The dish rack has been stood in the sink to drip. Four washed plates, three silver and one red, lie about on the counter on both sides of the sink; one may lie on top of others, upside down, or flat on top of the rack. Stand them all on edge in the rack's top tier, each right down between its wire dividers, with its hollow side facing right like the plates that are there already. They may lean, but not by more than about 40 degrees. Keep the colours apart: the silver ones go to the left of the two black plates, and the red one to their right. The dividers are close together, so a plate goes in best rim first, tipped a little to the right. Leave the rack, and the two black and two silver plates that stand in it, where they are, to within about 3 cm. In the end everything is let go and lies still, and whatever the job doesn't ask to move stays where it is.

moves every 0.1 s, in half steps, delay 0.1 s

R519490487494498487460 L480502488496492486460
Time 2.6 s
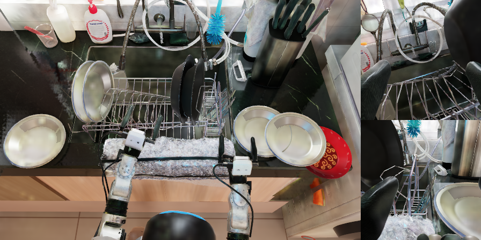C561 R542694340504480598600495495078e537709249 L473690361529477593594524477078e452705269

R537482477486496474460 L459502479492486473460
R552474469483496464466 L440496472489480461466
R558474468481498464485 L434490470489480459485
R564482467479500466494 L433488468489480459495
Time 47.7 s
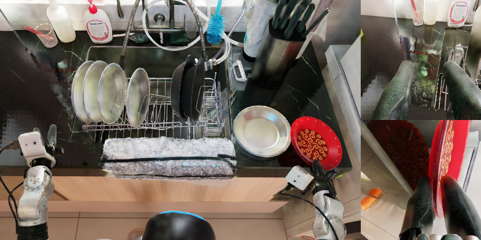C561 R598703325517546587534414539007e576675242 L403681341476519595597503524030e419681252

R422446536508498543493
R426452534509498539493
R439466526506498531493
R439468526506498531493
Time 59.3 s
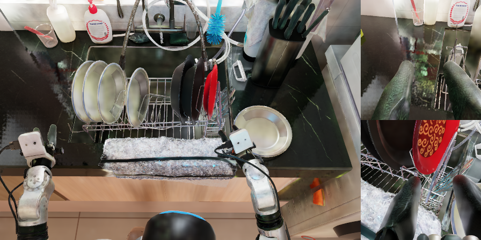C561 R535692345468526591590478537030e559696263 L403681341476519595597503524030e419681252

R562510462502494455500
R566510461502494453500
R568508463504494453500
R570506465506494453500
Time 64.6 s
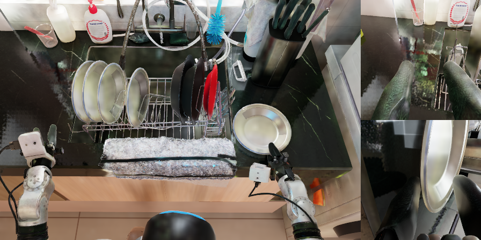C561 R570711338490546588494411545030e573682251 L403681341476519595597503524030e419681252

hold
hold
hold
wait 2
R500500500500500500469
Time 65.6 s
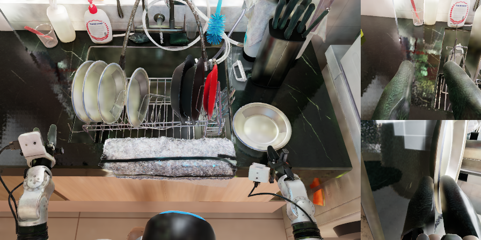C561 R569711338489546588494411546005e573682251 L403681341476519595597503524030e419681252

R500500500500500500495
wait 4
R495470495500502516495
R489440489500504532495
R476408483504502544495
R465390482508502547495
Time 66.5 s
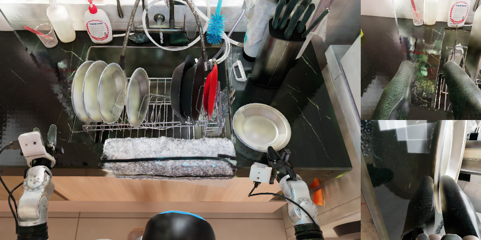C561 R568706336486547587503412547005e574681250 L403681341476519595597503524030e419681252

R452386476510498547495
R446384475512496547495
R440384474512494547495
R436386472512492545495
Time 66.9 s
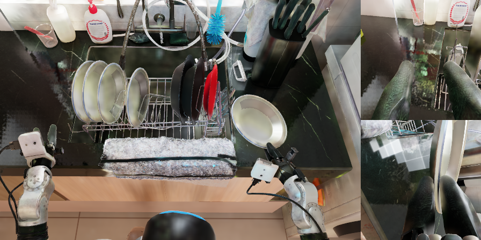C561 R560690332474538589527415544005e575678245 L403681341476519595597503524030e419681252

R432394473512490545495
R430400473512490543495
R428408475508490545495
R428414477508488543495
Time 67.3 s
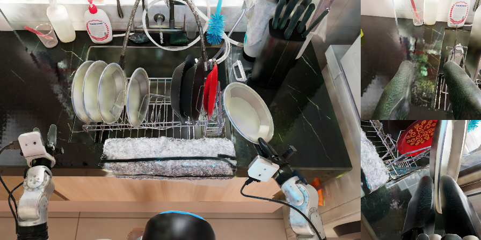C561 R550674328462525589545421541005e575678244 L403681341476519595597503524030e419681252

R427422483506488546495
R428430487502488544495
R427440493498486545495
R425454498494486543495
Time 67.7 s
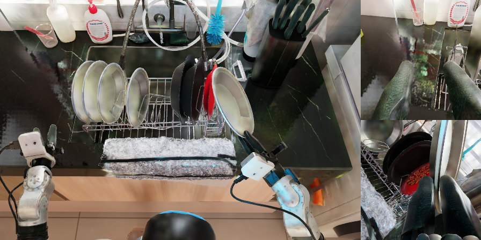C561 R535656325450506586563434541005e575678252 L403681341476519595597503524030e419681252

R426462508490486544495
R425466514487486542495
R426476524483488541495
R429482529481490539495
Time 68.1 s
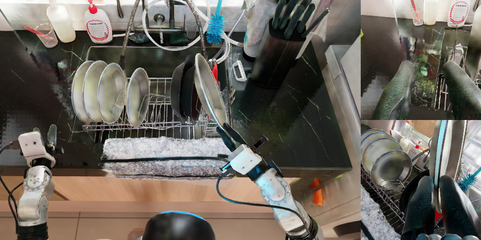C561 R520646325441492581573452548005e571678266 L403681341476519595597503524030e419681252

R453494526483494526495
R454496532483496524495
R449490541482498529495
R448490535483494526495
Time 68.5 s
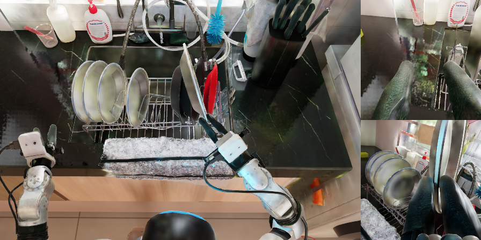C561 R511642329440488579578470554005e563679278 L403681341476519595597503524030e419681252

R449498541481498521495e453490542
R446496547477502521495e447486543
R445492541479500521495
R443500544476504519495
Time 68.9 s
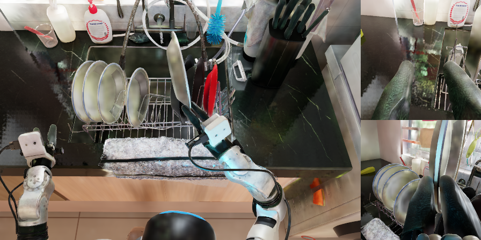C561 R501640336442488580581488557005e553677286 L403681341476519595597503524030e419681252

R442502548472510518495
R447500539478508515495
R447510539476512513495
R443518542471518512495
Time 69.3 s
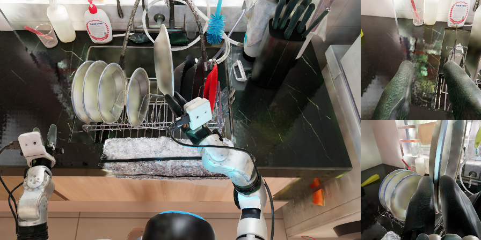C561 R492641343447494585585505553005e542675292 L403681341476519595597503524030e419681252

R447512527479512509495
R457528526481516507495
R459542528479522509495
R452536520483516508495
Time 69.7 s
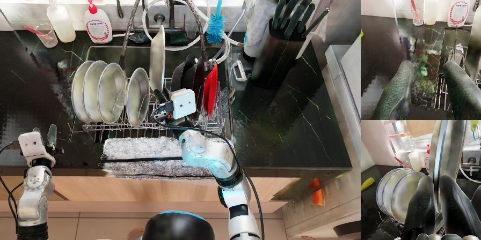C561 R486644348455502589588515544005e533674294 L403681341476519595597503524030e419681252

R466548519487516508495
R478560517491514507495
R469566512493510509495
R472540506499506506495
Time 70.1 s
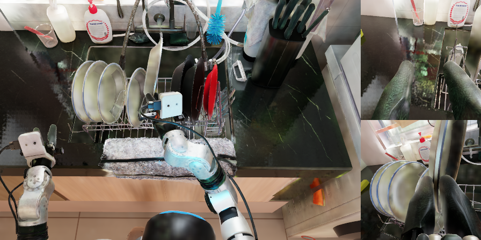C561 R480656352464512593591527531005e525679291 L403681341476519595597503524030e419681252

R478530503503504506495
R482526500
R482528498504498503495
R481520496504498503495
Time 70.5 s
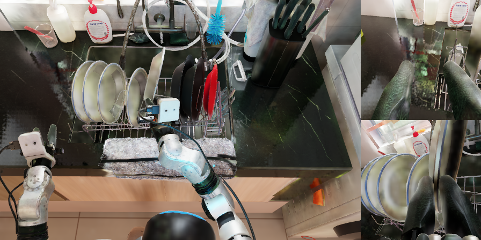C561 R479665354468513594591531526005e524684289 L403681341476519595597503524030e419681252

R481514494504498503495
R481508494504496503495
R481504494506496503495
R481504494506496503495
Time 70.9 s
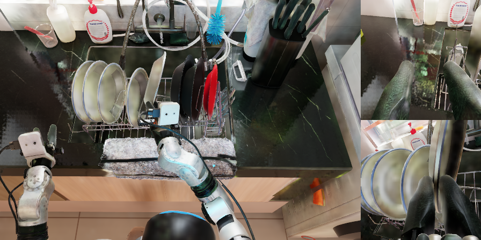C561 R479669355469513594591533525005e524686287 L403681341476519595597503524030e419681252

R481504494504498501495
R481504494
R481498492504496501495
R483494492506496501495
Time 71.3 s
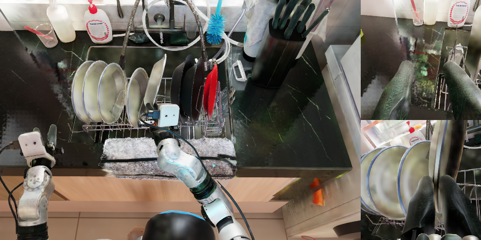C561 R479672355470513594591534524005e524688286 L403681341476519595597503524030e419681252

R483488492506494501495
R481488490506494499495
R483488490506494499495
R483488492506496499495
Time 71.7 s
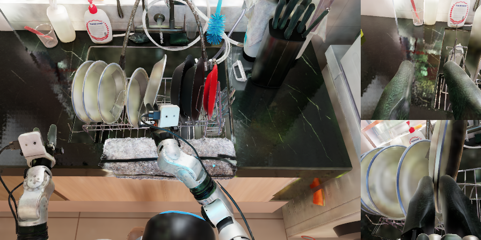C561 R478672355469513594590535525005e524688286 L403681341476519595597503524030e419681252

R485488494504496499495
R491488495
R496494497
hold
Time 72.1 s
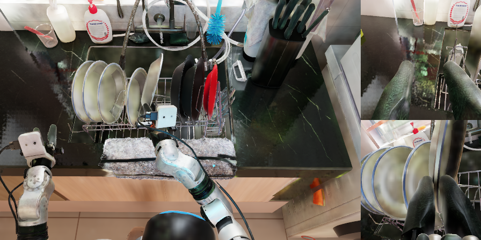C561 R477671354468511594590534527005e523688286 L403681341476519595597503524030e419681252

hold
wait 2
R504510497494504497495
R508520497487508492495
R508536497487508492495
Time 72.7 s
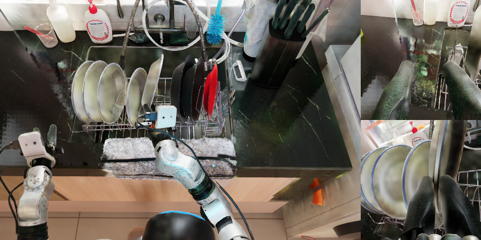C561 R477672354470513594591533525005e523688286 L403681341476519595597503524030e419681252

R508546499491506495495
R506548499496504497495
R504542499499502494495
R508538501498502488495
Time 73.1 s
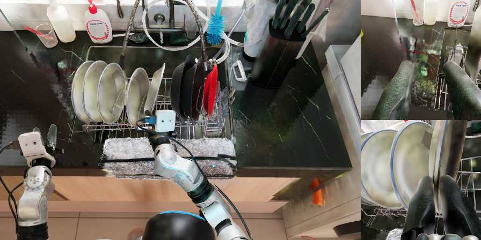C561 R478678353472519594592532521005e523690284 L403681341476519595597503524030e419681252

R510540503498502484495
R508528503498502488495
R498524502498500482495
R490520503495500478495
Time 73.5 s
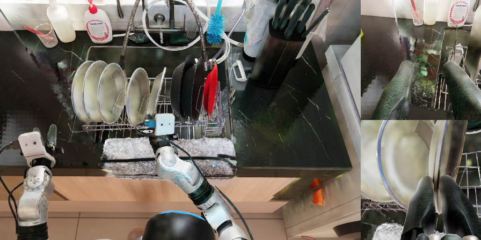C561 R478683353473521594594526521005e524691284 L403681341476519595597503524030e419681252

R487520506495502476495
R490516503496502484495
R495516505496502486495
R492516503496500484495
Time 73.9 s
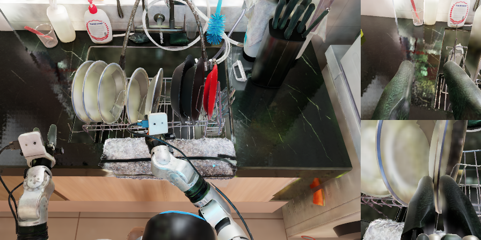C561 R476685354476526594596516521005e522688285 L403681341476519595597503524030e419681252

R491520505495500480495
R493522505495502480495
R497522504496502482495
R503522504494502489495
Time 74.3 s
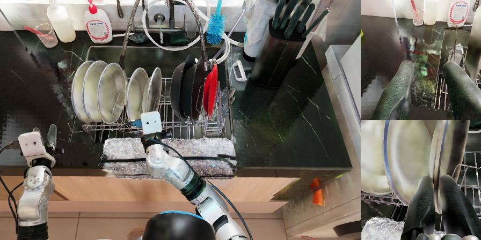C561 R473685354477528593597508521005e520686286 L403681341476519595597503524030e419681252

R506520503495502493495
R508520503495502495495
R510518503495504495495
R510518503495504495495
R510518503496504497495
R508516503496502497495
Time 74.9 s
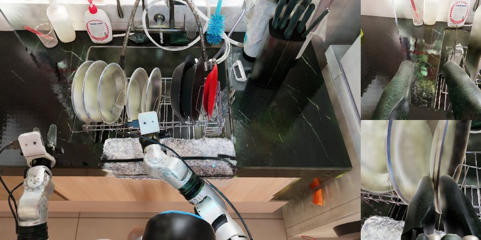C561 R472686354477529593597506522005e519685287 L403681341476519595597503524030e419681252

R510516503
R508514503
R508512503
R508512503
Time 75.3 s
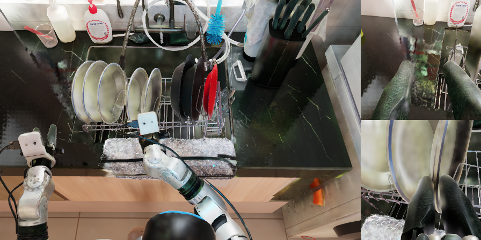C561 R472686354477529593597506522005e519685286 L403681341476519595597503524030e419681252

R508512503
R508512503
R510512503
R508510503
R508512503
R510512503
R508512503
R508512503498504498526
R510512503498504498526
R508504503500502500519
R496490499
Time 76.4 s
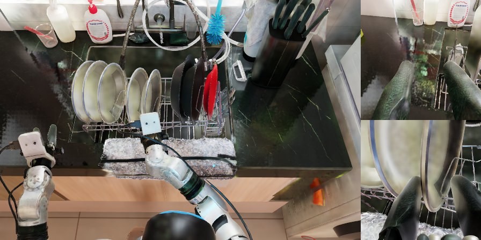C561 R474689354480532593598504520028e520686286 L403681341476519595597503524030e419681252

R494488499
R496490499
R496494499
R496494499
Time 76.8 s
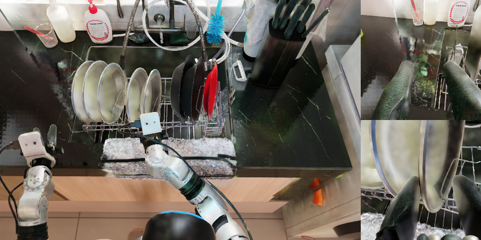C561 R474689354479531593598505520029e520686286 L403681341476519595597503524030e419681252

hold
hold
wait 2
R502496488514502502500
R507490475529502506500
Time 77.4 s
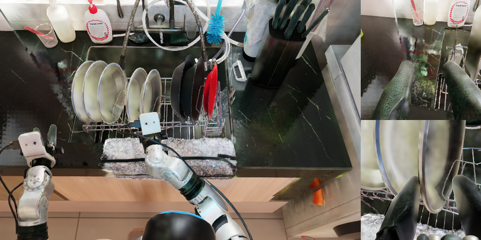C561 R474688354479530593598505520029e520687286 L403681341476519595597503524030e419681252

R512482450539502507500
R512474440539502507500
R507474445531500506500
R512478456514496502500
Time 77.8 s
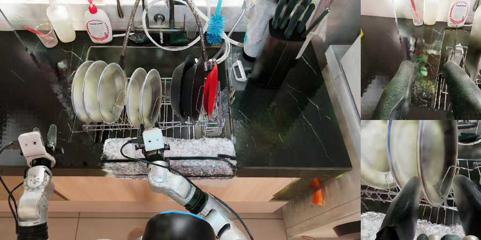C561 R476687346479511597598504520029e524694281 L403681341476519595597503524030e419681252

R520486467502494500500
R522494471494492499500
R519500477490494499500
R520502483492496499500
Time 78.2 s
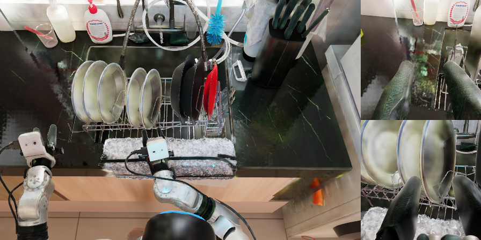C561 R479683340476506597597503524029e529697279 L403681341476519595597503524030e419681252

R516504486492496499500
R517506488492496499500
R515506488492498501500
R517506490492498499500
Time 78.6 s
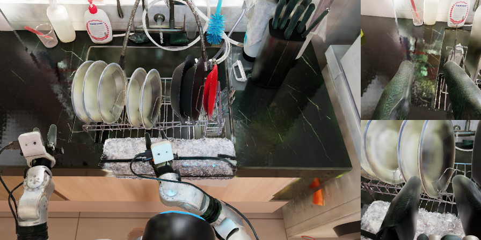C561 R481682338473509596596504527029e531697278 L403681341476519595597503524030e419681252

R513506492494498499500
R510508497
R506508499
R506510501
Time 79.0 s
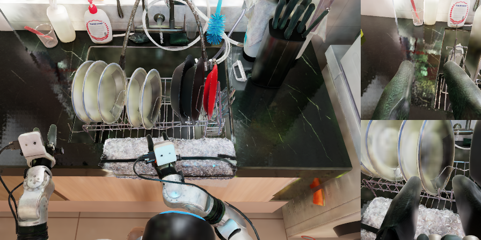C561 R482681336472510595596504528029e533697278 L403681341476519595597503524030e419681252

R506510501
R506510503
R504508501
R502504502
